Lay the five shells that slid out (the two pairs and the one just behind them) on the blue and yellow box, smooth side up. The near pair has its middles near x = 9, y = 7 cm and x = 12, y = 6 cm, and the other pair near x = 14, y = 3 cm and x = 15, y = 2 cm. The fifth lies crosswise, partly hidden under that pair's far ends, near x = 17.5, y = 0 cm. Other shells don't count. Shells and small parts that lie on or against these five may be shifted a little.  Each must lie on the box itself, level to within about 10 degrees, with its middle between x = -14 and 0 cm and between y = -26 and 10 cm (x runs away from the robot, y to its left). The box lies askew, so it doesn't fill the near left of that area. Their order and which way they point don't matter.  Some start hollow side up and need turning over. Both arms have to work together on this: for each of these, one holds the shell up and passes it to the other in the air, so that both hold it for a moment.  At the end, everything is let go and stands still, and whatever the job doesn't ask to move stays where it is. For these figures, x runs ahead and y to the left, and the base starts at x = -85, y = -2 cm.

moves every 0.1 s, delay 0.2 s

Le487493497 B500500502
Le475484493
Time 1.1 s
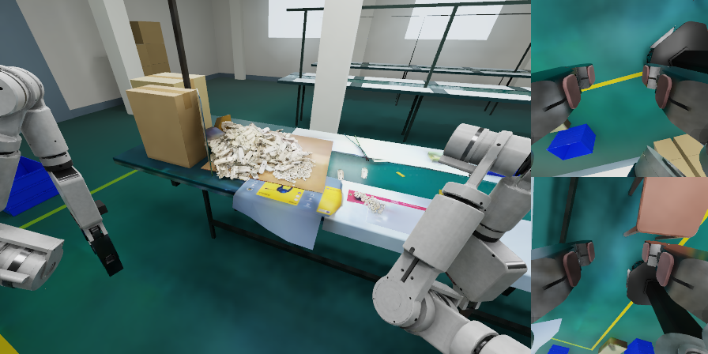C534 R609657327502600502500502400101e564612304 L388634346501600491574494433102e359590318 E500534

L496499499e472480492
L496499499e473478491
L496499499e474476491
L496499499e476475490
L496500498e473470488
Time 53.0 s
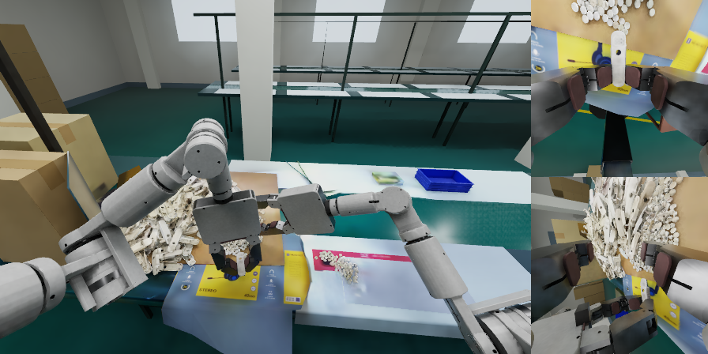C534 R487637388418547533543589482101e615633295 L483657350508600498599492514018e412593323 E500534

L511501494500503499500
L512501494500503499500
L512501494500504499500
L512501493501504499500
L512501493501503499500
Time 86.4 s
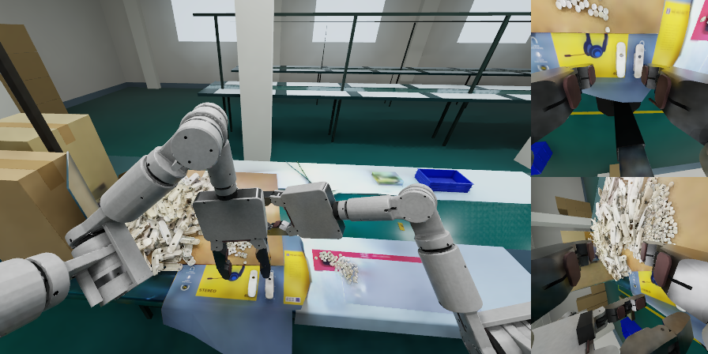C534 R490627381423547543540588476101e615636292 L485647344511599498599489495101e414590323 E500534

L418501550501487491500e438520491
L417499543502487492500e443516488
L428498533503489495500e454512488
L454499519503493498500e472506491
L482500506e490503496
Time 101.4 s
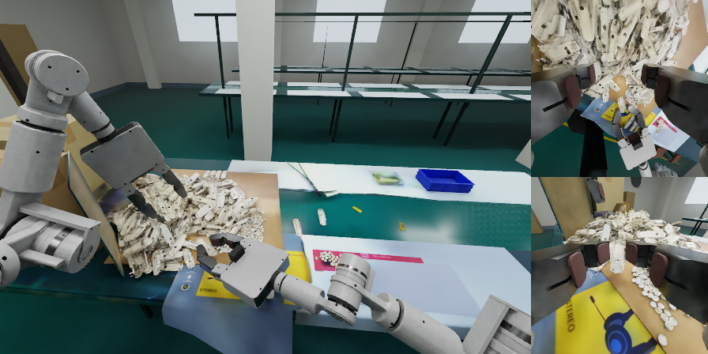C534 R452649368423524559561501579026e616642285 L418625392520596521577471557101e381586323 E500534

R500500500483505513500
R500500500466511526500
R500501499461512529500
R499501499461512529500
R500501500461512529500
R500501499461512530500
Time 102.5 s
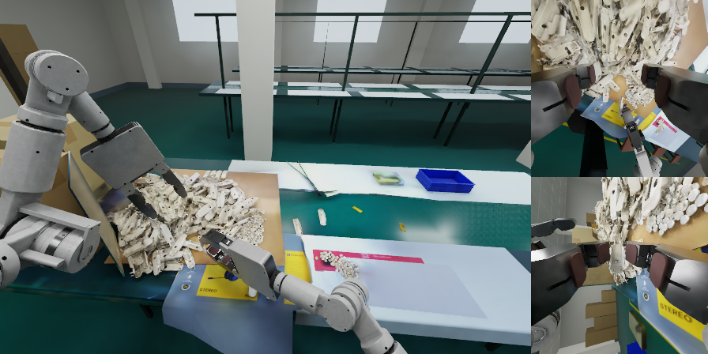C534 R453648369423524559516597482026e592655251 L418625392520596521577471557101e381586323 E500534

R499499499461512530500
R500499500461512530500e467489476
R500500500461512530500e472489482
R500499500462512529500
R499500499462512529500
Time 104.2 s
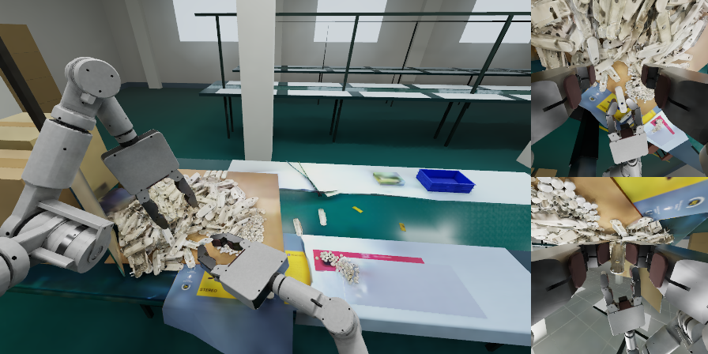C534 R453650369423524559439500421026e560646227 L431633384518598506571483569101e389584325 E500534

L523512479491494504500e522492501
L509503492497498502500e509497500
L502500499
hold
hold
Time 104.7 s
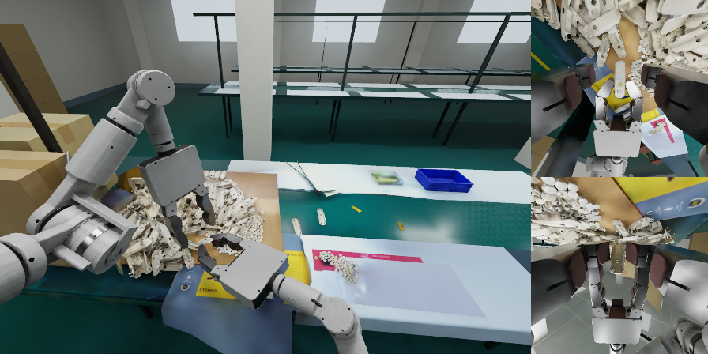C534 R453650369423524559439500421026e560646227 L445640373513599490562500579101e402581326 E500534

hold
L501504501
L502509501
L502509501499500500500
L502508501
L501508501
L501504500
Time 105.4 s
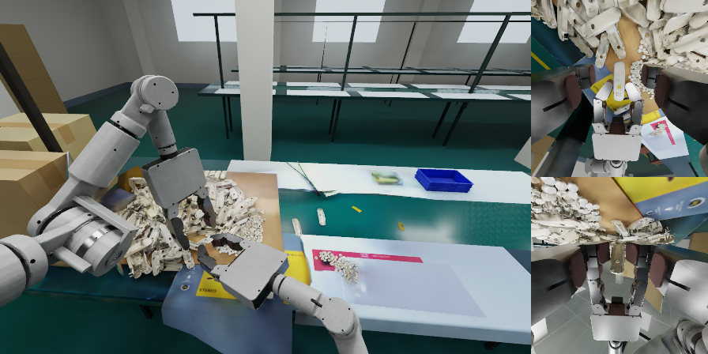C534 R453650369423524559439500421026e560646227 L446643374513599489562501579101e402582326 E500534

L501504499
L501505500
L501505500
L500505499
L500505499
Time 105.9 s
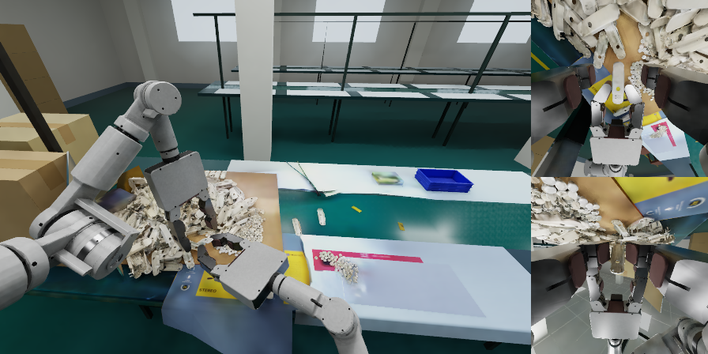C534 R453650369423524559439500421026e560646227 L446646374513599489562501579101e402584326 E500534

L501504500
L501503500500499500476
L500503500500499500476
L500503499
L500503499
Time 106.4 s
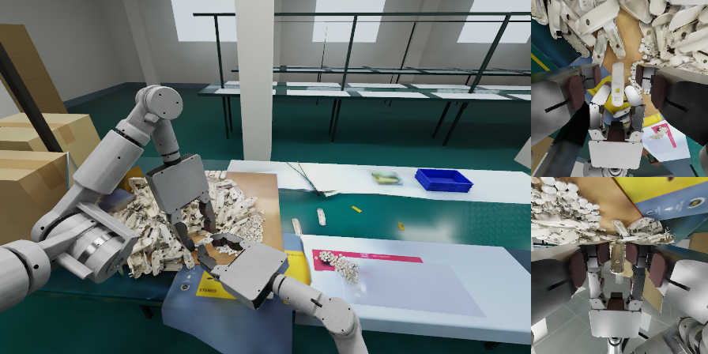C534 R453650369423524559439500421026e560646227 L447648374513599489561501579077e402586325 E500534

L500503500e495499500
L500502500e495499501
L499501500
L500501500500500500477
L500502500500500500476
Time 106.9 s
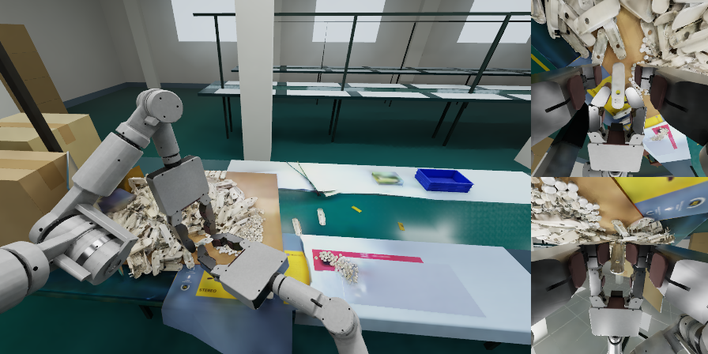C534 R453650369423524559439500421026e560646227 L447650373513599489561501579075e401586325 E500534

L500502500500500500472
L500502500500500500475
L500502500
L501502500
hold
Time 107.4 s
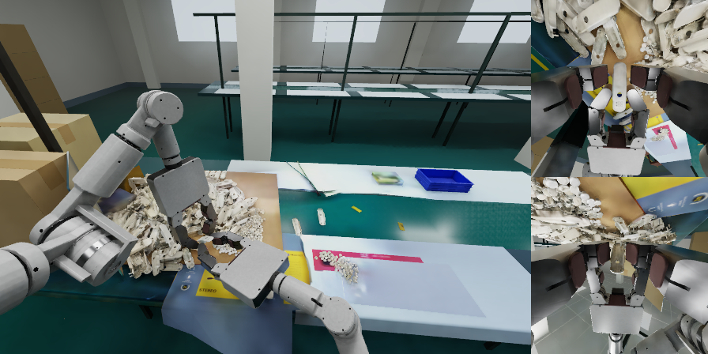C534 R453649370423524560439500421026e560646227 L447651373513599489561501579024e401587325 E500534

L500501500
L500502500
hold
hold
hold
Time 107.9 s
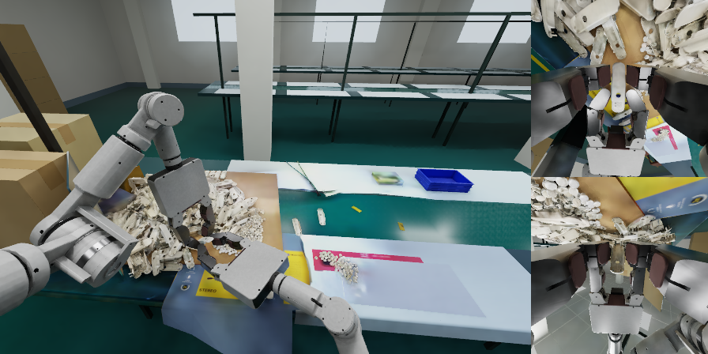C534 R453649369423524559439500421026e560646227 L447651373513599489561501579025e401588325 E500534

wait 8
R501500499500500500537
R503499498500500500537
R504499497499500500540e520511508
R505498497500500500539e527514510
R507499496502499499517
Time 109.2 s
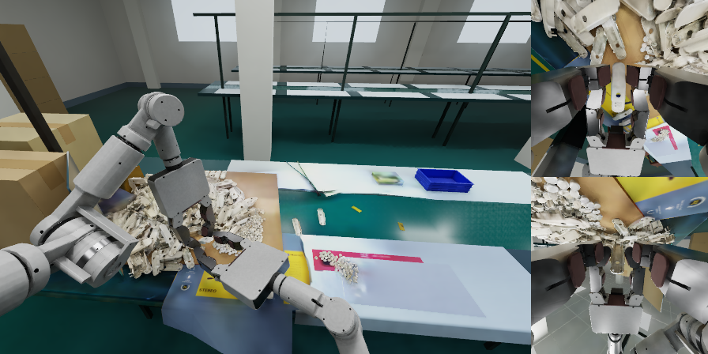C534 R454650369423524559439499421074e561646227 L447652373513599489561501579025e401588325 E500534

R507500494
R505499496e519508506
R505499496e524510509
R506499496
R505498496
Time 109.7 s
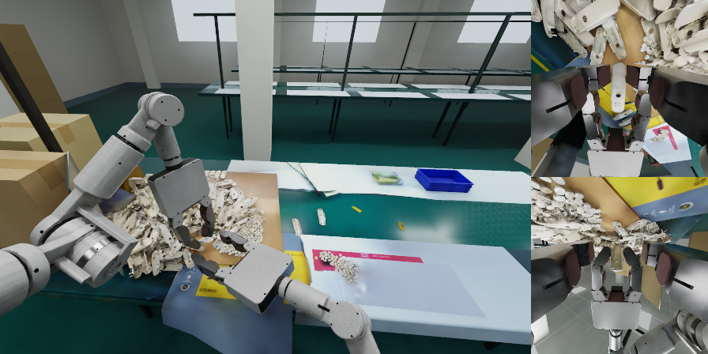C534 R457650366423524559439499421101e571651229 L447652373513599489561501579025e401588325 E500534

R504498497e514505506
R504498497e517506508
R504500497
R503498498
R503498498
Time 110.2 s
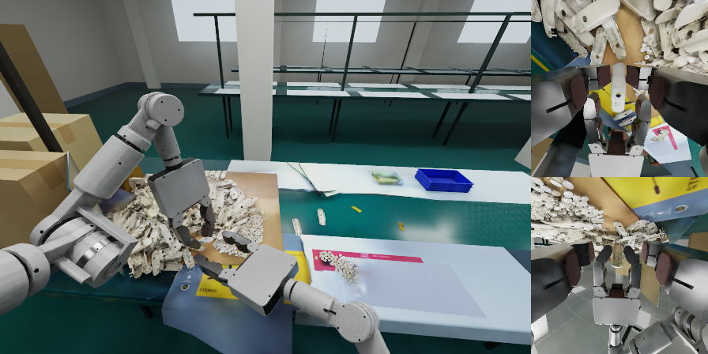C534 R459648365423524559439500421101e579654232 L447652373513599489561501579025e401588325 E500534

R503498498e512503505
R502499498e513504507
R502500498
R505496496
R507493495
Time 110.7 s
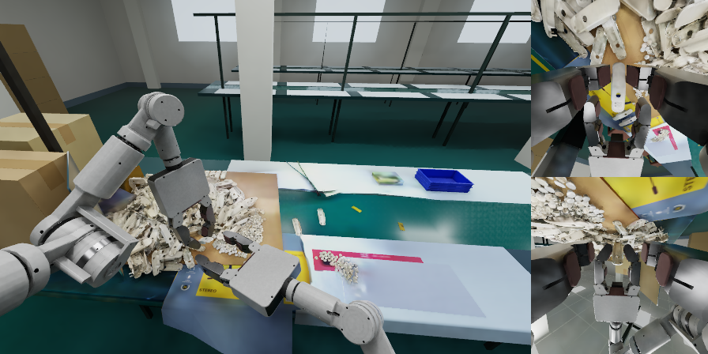C534 R460647364423524559439500421101e582655233 L447652373513599489561501579025e401588325 E500534

R504496496
R502499499e505501502
Re505501503
hold
hold
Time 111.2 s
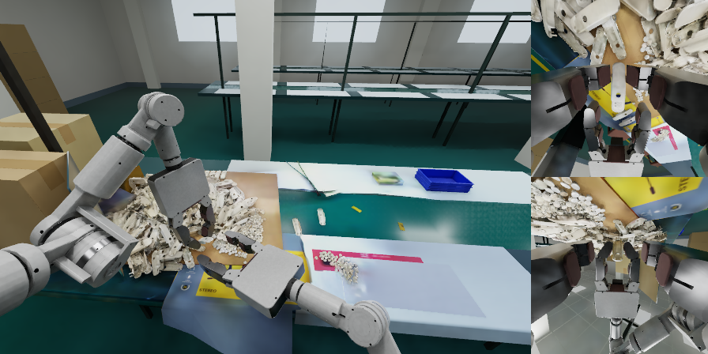C534 R462646362423524559439499421101e584655232 L447652373513599489561501579025e401588325 E500534

hold
R500500500501499499500e501500502
R499500501504497497500e504501508
R499501503508495493500e508501516
R500501504512493489500e512501525
R501501506515490487500e516501532
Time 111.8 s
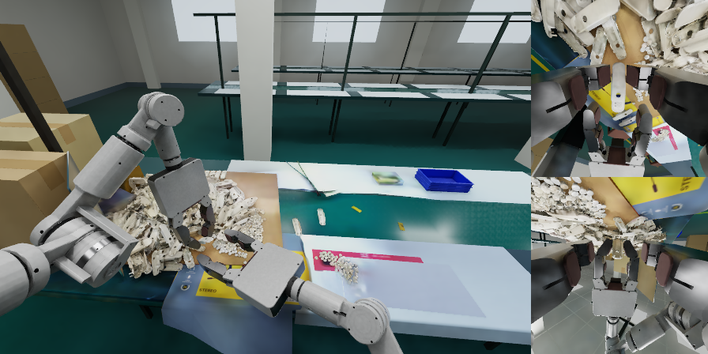C534 R462645363422524558442506419101e586655235 L447652373513599489561501579025e401588325 E500534

R503502509518489484500e519499537
R507501513520488482500e521497541
R510500514522487481500e523494544
R515499518523487481500e525491545
R518498520523486480500e525487546
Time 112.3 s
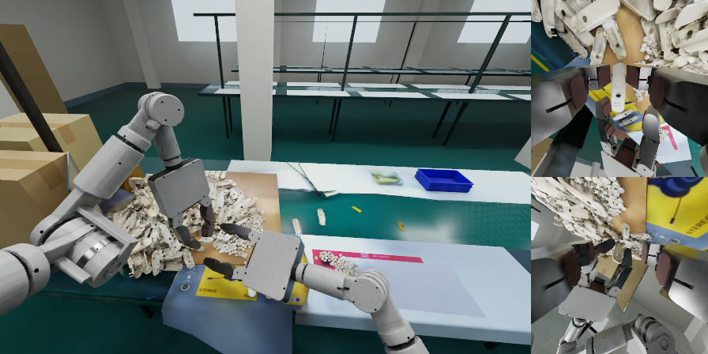C534 R463645367419530550467547418101e595654253 L447652373513599489561501579025e401588325 E500534

R522496523523487481500e525484545
R525493524522487482500e526481542
R527492524521488482500e524479540
R527489524520489483500e522478536
R526489521518490485500e520479531
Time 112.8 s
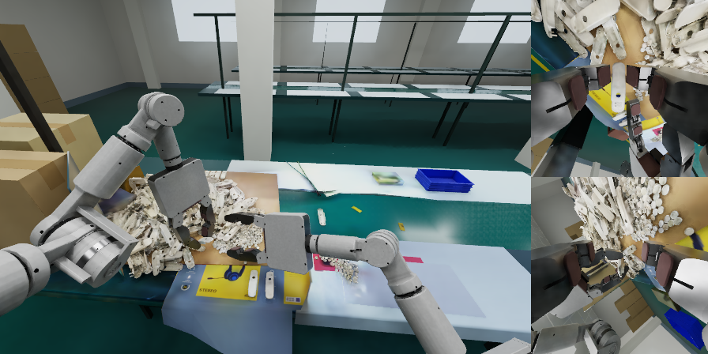C534 R474644377419539544510582444101e608647276 L447652373513599489561501579025e401588325 E500534

R523488519515492488500e518481525
R520489516512493490500e514483520
R515491512509495493500e510487515
R509494507505497496500e506492508
R504498502e502496504
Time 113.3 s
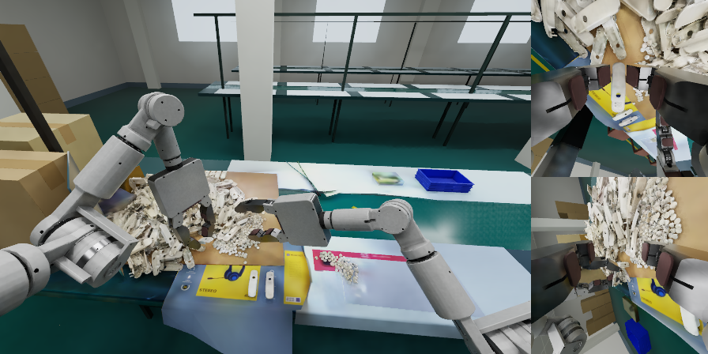C534 R485638386422546543537589473101e617637290 L447652373513599489561501579025e401588325 E500534

hold
hold
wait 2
L506501498501506500500e502501500
L524504491506522502500e509503499
L545507479510539505500e518507498
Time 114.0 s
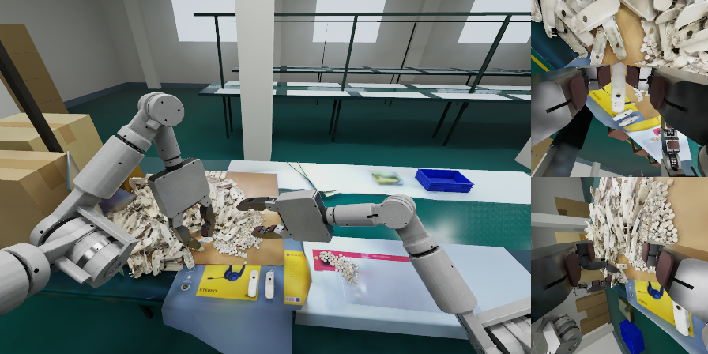C534 R487637387423547543540588476101e618636292 L448652373513599489563501578025e401588325 E500534

L557511466511549506500e525508497
L559513456510552505500e525509496
L550514454507546504500e522508496
L531510467503529503500e515505497
L511504486501510502500e507501499
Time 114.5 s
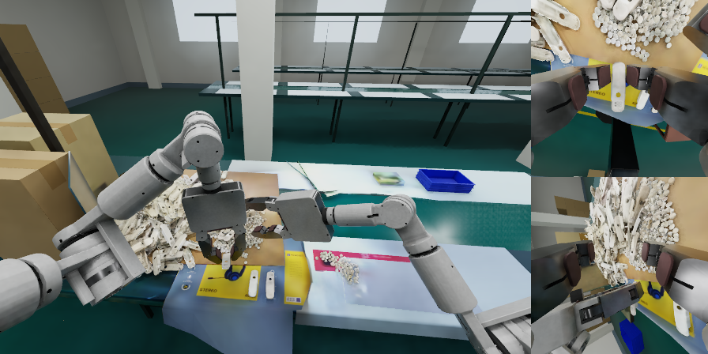C534 R487637387423547543540588477101e618636291 L472657358501600502600499509025e410591324 E500534

L502501497
L500500500
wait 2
L500504500
L501508501
L501510500
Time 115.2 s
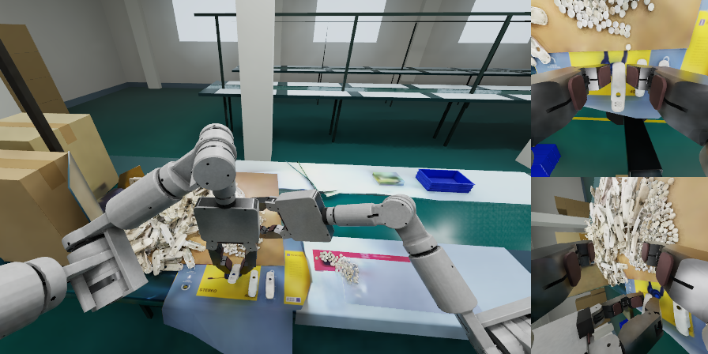C534 R487637387423547543540588477101e618636292 L478659352500600504600501491025e414592323 E500534

L500511500
L499509500
L499507500
L500505500e501509497
L500503499e502508497
